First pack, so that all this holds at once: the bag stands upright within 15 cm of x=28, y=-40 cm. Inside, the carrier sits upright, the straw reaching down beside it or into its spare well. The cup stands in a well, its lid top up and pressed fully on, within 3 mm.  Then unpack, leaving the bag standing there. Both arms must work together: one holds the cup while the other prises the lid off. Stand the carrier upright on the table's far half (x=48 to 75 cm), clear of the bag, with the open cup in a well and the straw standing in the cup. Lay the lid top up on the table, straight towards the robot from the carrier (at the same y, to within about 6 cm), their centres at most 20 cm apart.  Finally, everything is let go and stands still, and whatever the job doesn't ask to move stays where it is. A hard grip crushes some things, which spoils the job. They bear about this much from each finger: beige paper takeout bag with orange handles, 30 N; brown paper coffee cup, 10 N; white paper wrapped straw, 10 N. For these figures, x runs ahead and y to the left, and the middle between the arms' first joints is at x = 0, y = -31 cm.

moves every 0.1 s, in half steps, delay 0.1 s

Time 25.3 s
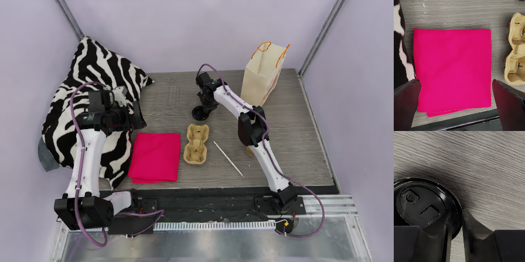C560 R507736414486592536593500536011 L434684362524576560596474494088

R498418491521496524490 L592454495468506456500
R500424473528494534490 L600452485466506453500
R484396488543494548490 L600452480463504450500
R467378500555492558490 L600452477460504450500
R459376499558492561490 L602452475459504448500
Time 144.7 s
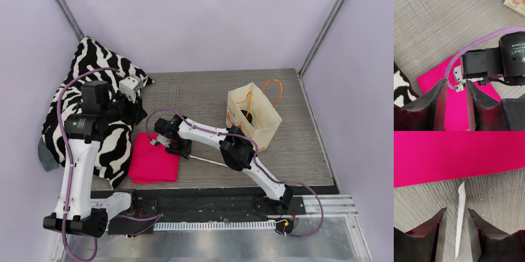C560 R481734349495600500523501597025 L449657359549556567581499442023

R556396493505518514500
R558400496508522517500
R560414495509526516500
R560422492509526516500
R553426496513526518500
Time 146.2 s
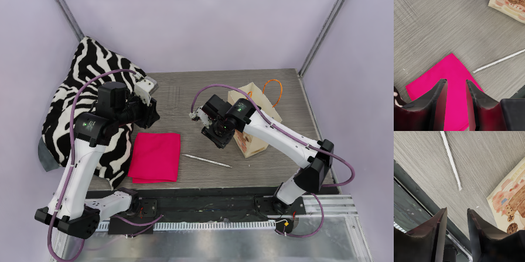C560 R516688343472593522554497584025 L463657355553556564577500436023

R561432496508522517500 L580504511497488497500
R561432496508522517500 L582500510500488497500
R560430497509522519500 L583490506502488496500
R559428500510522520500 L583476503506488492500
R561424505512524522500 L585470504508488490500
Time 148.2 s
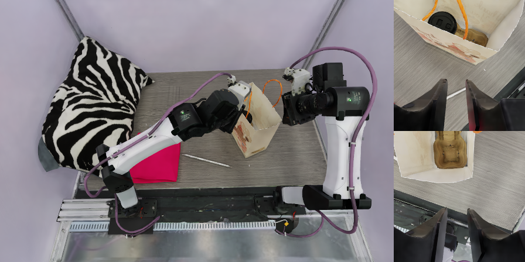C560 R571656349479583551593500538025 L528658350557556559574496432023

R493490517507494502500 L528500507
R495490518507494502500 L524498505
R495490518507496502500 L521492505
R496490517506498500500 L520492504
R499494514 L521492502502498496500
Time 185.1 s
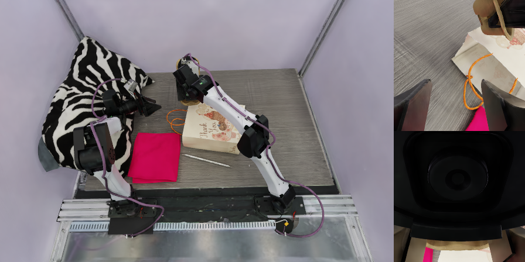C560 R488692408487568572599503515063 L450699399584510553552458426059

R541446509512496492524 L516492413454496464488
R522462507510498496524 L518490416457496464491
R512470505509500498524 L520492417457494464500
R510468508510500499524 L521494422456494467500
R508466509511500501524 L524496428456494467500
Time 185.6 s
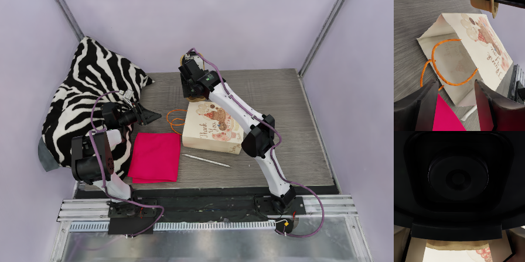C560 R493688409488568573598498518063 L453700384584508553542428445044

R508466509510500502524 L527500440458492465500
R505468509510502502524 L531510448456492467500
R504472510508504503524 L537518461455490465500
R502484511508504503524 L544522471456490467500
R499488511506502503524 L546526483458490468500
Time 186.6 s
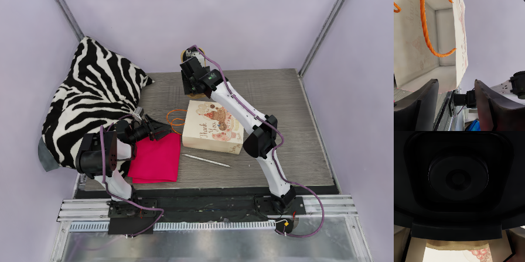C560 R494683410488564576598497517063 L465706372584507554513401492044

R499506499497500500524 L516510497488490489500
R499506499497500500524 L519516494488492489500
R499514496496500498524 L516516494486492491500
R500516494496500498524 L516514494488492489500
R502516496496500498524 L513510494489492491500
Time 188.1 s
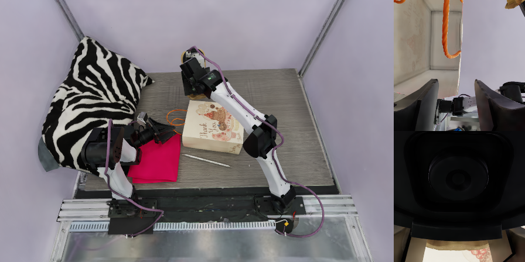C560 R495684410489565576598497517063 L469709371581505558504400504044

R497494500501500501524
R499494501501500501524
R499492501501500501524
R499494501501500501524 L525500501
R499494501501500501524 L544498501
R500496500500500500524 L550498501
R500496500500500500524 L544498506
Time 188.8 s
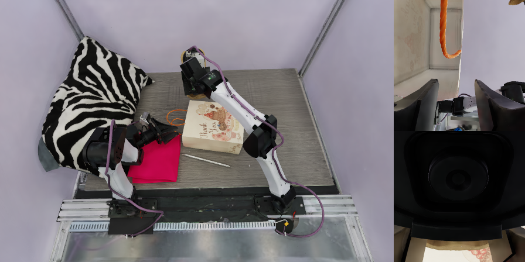C560 R495684410489564576598497517063 L474709370583506556504400504044

R500498500500500500524 L530498516500494500500
R500506500499500499524 L526498517
R501512499497500497524 L523496517
R501512499499500499524 L519494518
R500510500499500499524 L517492519
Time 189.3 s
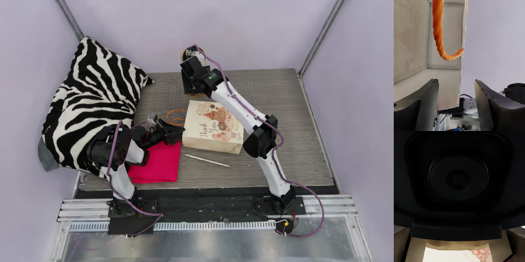C560 R495682410488563576598498517063 L481710369583507556505400505044

R500510500499500499524 L512492519
R500506500500500500524 L512492519
R500504500500500500524 L513492518
R500504500500500500524 L512492516
R497494503501500501524 L511492515
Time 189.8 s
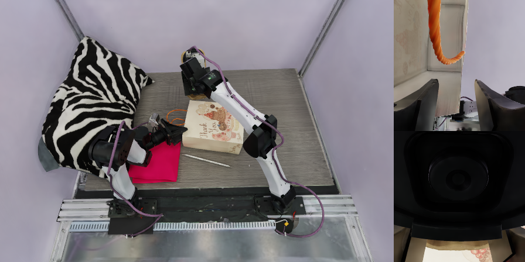C560 R495684410489565575598496517063 L483710369582507557505400505044

R497490503503500503524 L506492516
R497490503503500503524 L505490517501498499494
R497490503503500503524 L503490516503500497494
R497492503503500503524 L503490516504500499488
R497492503501500501524 L502490514504500499488
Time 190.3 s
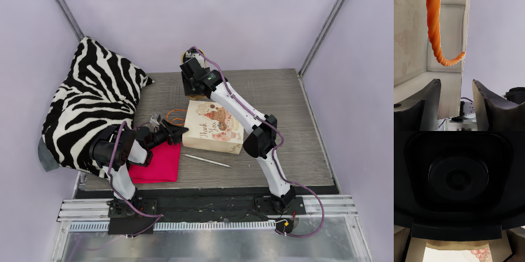C560 R495684410489565575598496517063 L484711369582508557505400506038

R499492501501500501524 L502488514504500499488
R499492501501500501524 L502490511503500500488
R500500500500500500524 L501496507500500500488
R501504499499500499524 L500502503499500501488
R501504499499500499524 L500504500499500501490
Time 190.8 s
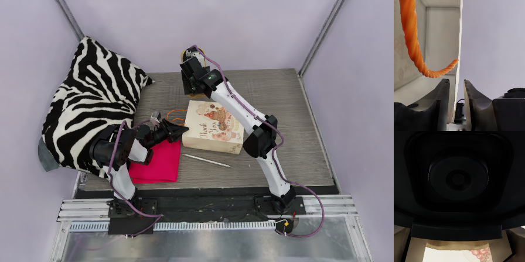C560 R495683410488564576598497517063 L485709371582506557504400504016

R501504499499500499524 L500502500499500501492
R501504499499500499524 L500502500500500500494
R500504500499500499524 L500500500500500500495
R501504499499500499524 L499502499500500500495
R501504499499500499524 L499508496
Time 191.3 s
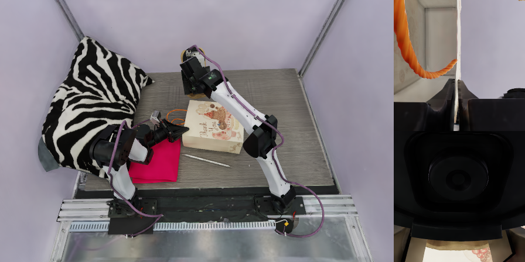C560 R494682410488564576598498517063 L485708372582505557504400502003

R501508499499500499524 L497512494494500503500
R501508499499500499524 L497512494494500503500
R501508499499500499524 L497512494494500503504
R501508499499500499524 L497512494494500503500
R501508499499500499524 L499512496
R501508499499500499524 L499512496
R501504499499500499524 L499512496
R500498500500500500524 L499512496
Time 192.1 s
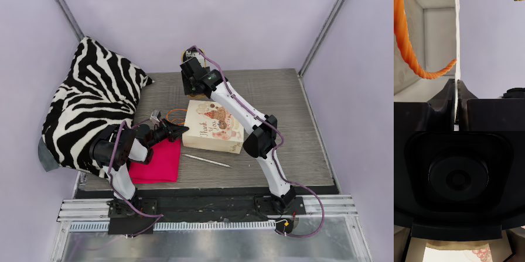C560 R495683410489564576598497517063 L485708372582504557504400502003

R500496500501500501524 L499510496
R500496500500500500524 L499510496
R500496500500500500524 L500510497
R499494501501500501524 L499508499
R499494501501500501524 L500506500
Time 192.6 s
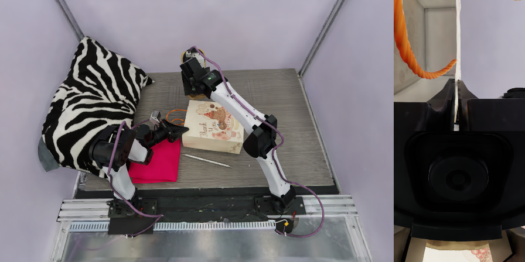C560 R495684410489565576598497517063 L484708371582505558504400502003

R499494501501500501524 L500506500
R499494501501500501524 L500506500
R499494501501500501524 L500506500
R499494501501500501524 L500506500
R500498500500500500524 L500504500
R500500500500500500524 L500504500
R500502500500500500523 L500504500
R501504499499500499524
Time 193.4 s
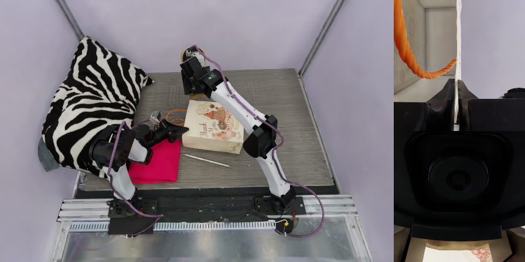C560 R495683410488564576598497517063 L484708371582505558505400503003

R501504499499500499524
R501504499499500499524
R501504499499500499524
R500504500499500499523
R500504500499500499524
R500502500500500500523
R499504501500500500523
R499508501499500499524
R499508501499500499524
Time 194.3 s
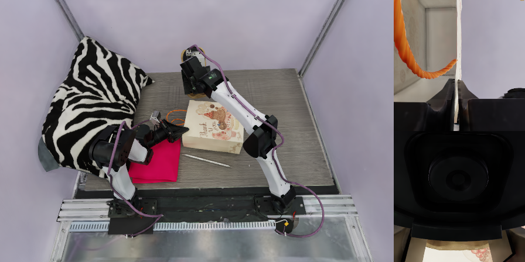C560 R495682410488564576598497517063 L484709371582506557505400503003

R499506501500500500524 L515500502499496499500
R500506503500500500523 L529496506499492499500
R500506503500500500523 L555496510501486499500
R499506501499500499523 L574492514503480497500
R497506500499500499524 L584490521503474497500
R499506501500500500523 L588484531504470496504
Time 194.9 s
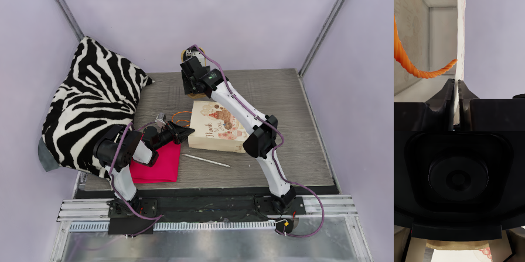C560 R495682410489564576598497517063 L493710370580507560506400505005

R501504501500500500523 L584482540506468495500
R501498501500500500523 L580482544505464493500
R500496500501500501523 L575480548505462493500
R499494499501500501523 L574478546505460493500
R500494500501500501523 L574478546505460493500
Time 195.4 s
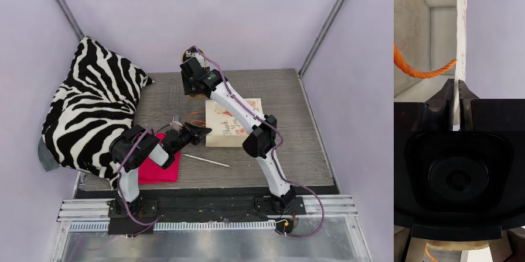C560 R495684410489565576598497517063 L511711372572507569506400503005

R500496500501500501524 L574478546505460493500
R500494500501500501523 L573480545505460493500
R500496500501500501523 L571478543503462492500
R500494500501500501523 L570480542502462493500
R500494500501500501523 L565480539502464493500
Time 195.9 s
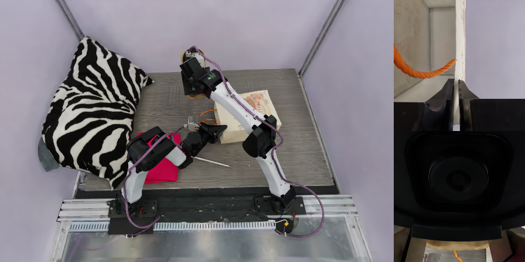C560 R495684410489565576598497517063 L529711376560505580506400502005

R500492500501500501523 L546480534502470493500
R499492499501500501523 L535480527502472493500
R501492499501500501523 L528482526502476493500
R501492499501500501523 L528478526503478492500
R501492499501500501523 L526480523503480492500
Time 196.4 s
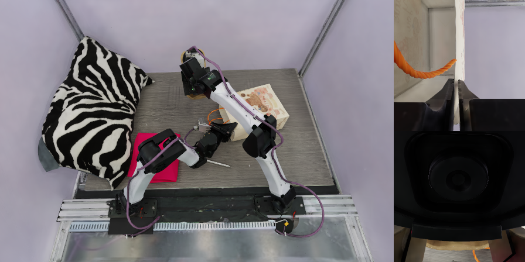C560 R494684410489565576598497517063 L539711379550504586506400502004

R500492497501500501523 L520480519502484493500
R501490499501500501523 L515480516502486493500
R501490499501500501523 L515480516502486493500
R501490499501500501523 L516482515502488493500
R500490497501500501523 L518484514503488492500
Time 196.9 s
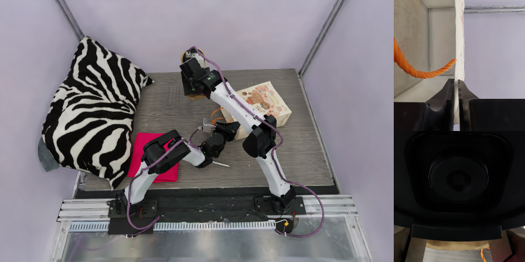C560 R494684410489565576598497517063 L543711381545504589506400502004

R501494499500500500523 L514484512503488492500
R500498500500500500523 L509484510502490493540
R500502500499500499523 L504482510502492493540
R500502500499500499523 L504468510503494489531
R500502500499500499523 L508434509510496478500
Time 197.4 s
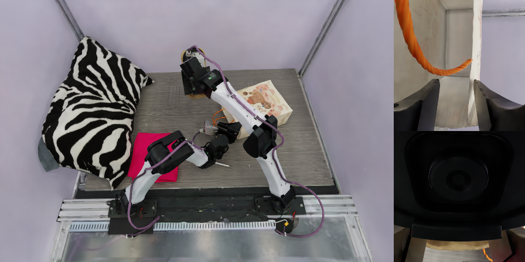C560 R495683410489564576598497517063 L544719381541511590513401506043

R500502500499500499523 L508422509514496474500
R500506500499500499523 L508424509513496475500
R501512499497500497523 L510426508513498475500
R501514499497500497523 L510434505511498476500
R501514499497500497523 L507444502509500481500
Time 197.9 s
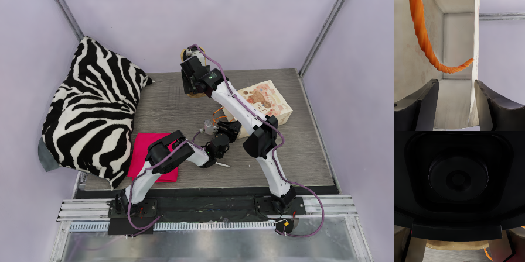C560 R495681410488563577599498517063 L544716383540509591511401505044

R500514500497500497523 L504458499508502485500
R500514500497500497523 L503468497506502489500
R500512500497500497523 L503476497503502492500
R500512500499500499523 L503484497
R500510503499500499523 L503490497
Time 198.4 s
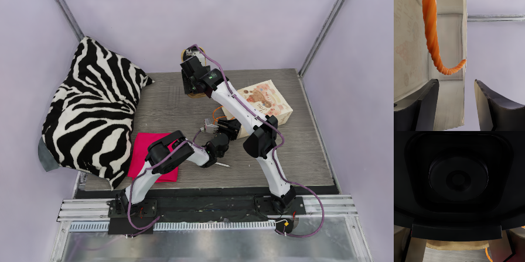C560 R495682410488564576598498517063 L545711383539503592504400502044

R500510503499500499523 L501492499
R500506503500500500523 L501494499
R497506503500500500523
R497506503500500500523
R497504503500500500523 L500506500
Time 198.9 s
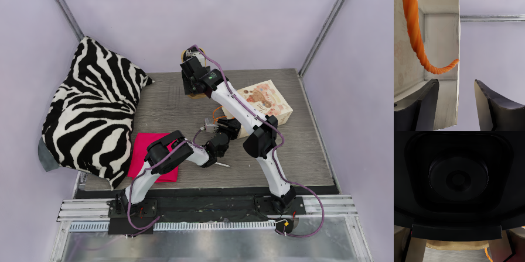C560 R495682410489564576598497517063 L545709383540502592502400501044

R497504503500500500523 L500506500
R497504503500500500523 L500506500
R499502501500500500523 L500506500
R499498501501500501523 L500506500
R499496501501500501523 L500506500
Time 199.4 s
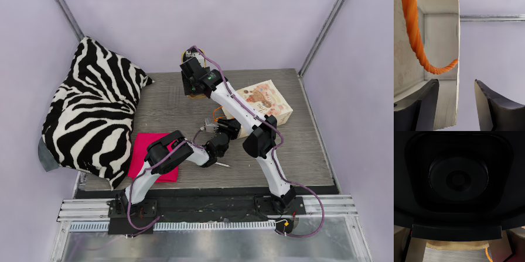C560 R495684410489565575598497517063 L545709383540502592502400501044

R499494501501500501523 L500506500
R499496501501500501523 L500506500
R499496501501500501523 L501506499
R500494500501500501523 L500504500
R500496500501500501523
R500496500500500500523
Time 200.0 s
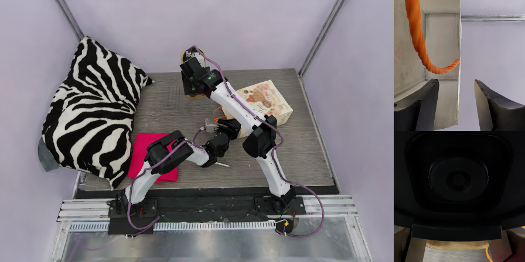C560 R495683410489564576598497517063 L545710383540502592503400501044

R500498500500500500523
R501496499500500500523
R501496499500500500523
R501498499500500500523 L486502488
R501498499500500500523 L473502476
R501498499500500500523 L454502455
R501498499500500500523 L442494436
R501498499500500500523 L451486442503498494500
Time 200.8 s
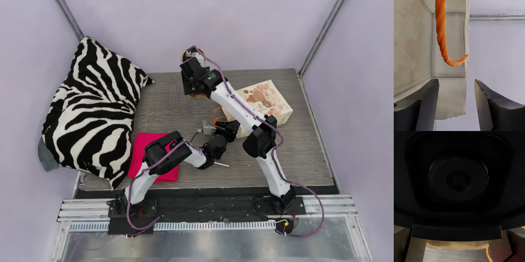C560 R495683410489564576598497517063 L541712379540505591506400503044

R501498499500500500523 L444480453512506505540
R501498499500500500523 L435480470520512517540
R501498499500500500523 L413490484527516530532
R501498499500500500523 L408488497532520536505
R501498499500500500523 L406486515535522536500
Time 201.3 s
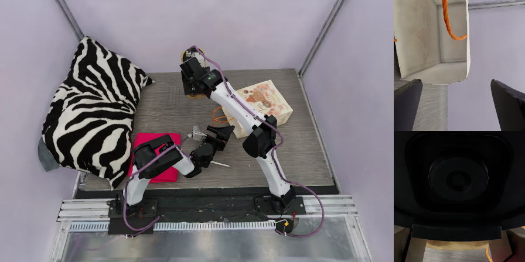C560 R495683410489564576598497517063 L530712370547505588515401498085

R499498499500500500523 L410488519536524537500
R499498499500500500523 L440490511531522528500
R501498499500500500523 L446490511532524530500
R503498500500500500523 L444492513531524531500
R503498500500500500523 L450496510528522528500
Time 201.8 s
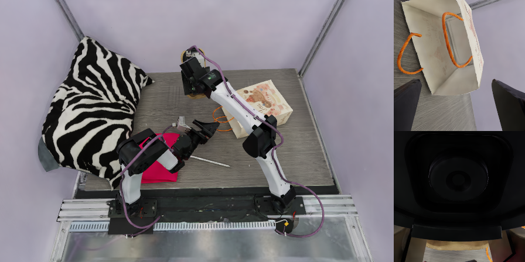C560 R495683410489564576598497517063 L514711375555502584532407482086

R499498499500500500523 L437494522530520530500
R499498499500498500523 L438494527531522531500
R500498500500500500523 L448500517527522530500
R503498500500500500523 L444500524528520531500
R501498499500500500523 L441508527528522534500
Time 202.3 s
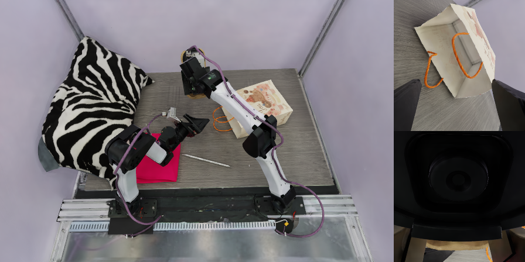C560 R495683410489564576598497517063 L501709383562499579543417465086

R499498499500500500523 L449512521524520532500
R499498499500500500523 L446508530525520534500
R501498499500500500523 L446498538528520534500
R503498500500500500523 L456492537530520530500
R500498500500500500523 L450490543531520531500
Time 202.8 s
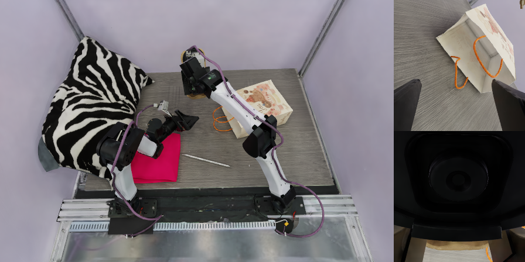C560 R495683410489564576598497517063 L489710389568501573553430452086

R500498500500500500523 L443496544529520533500
R499498499500500500523 L450500540527520533500
R500498500500500500523 L444500545527518533500
R499496501501500501523 L444502545527518535500
R499498501501500501523 L450506540522518531500
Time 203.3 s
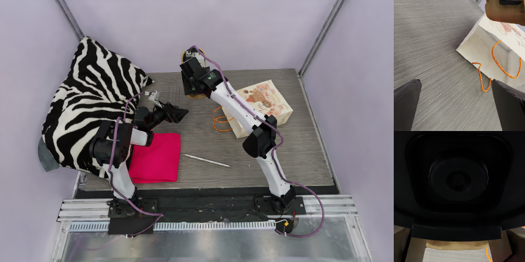C560 R495683410489565576598497517063 L477706399574501567558448437086

R499500501501500501523 L444508542524518532500
R499500501500500500523 L438512545522518534500
R499500501500500500523 L447518540520516531500
R490528498493498501523 L443520544520516534500
R483560496486496499523 L441524542520518534500
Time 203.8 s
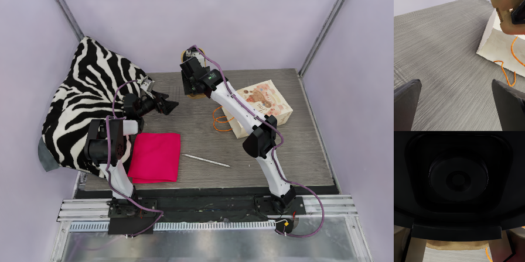C560 R495683410489564576598497517063 L466700408579502562559471425086

R482566495483496499523 L451528536514516530500
R475594493478494496523 L447522534517516531500
R471618494473492494523 L447522531518518532500
R473612494475492493523 L458526525513516526500
R473614494475492493523 L471532516505510517500
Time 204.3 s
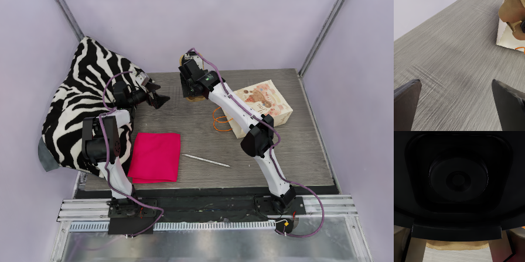C560 R492690410487569572598498519063 L456696416583507555556495417086

R472612493473492494523 L486546502495506510500
R476592495478492496523 L496550498491504505500
R478594490476494497523 L496542501493504504500
R484592482476494497523 L494538503493502501500
R483586481476496497523 L496536504493502501500
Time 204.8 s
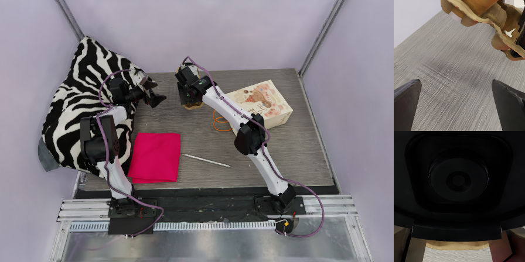C560 R489705410487576564597498522063 L453697417584510554554501416086

R488570484482496498523 L496530504494502500500
R491572484483498496523 L497518503
R497568481483498496523
R497568481483498496523 L499492501
R495568483483498496523 L499492501
